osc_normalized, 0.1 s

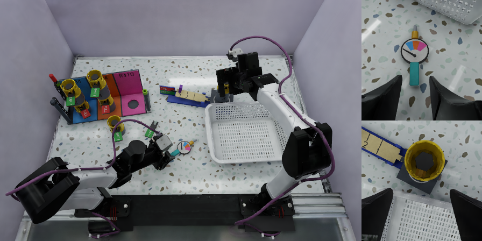R 426 -186 178, 67 19 -72, 28 -96 0, 85. L 196 58 62, 51 -78 -38, -83 -55 2, 43. Camera -165 19 967, 49 -1 -87, -1 -100 0

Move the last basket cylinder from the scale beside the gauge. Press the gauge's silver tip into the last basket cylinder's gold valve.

[0.017, -0.001, 0.001, -0.008, 0.034, 0.000, -1.00, 0.000, 0.000, 0.000, 0.000, 0.000, 0.000, 0.01]
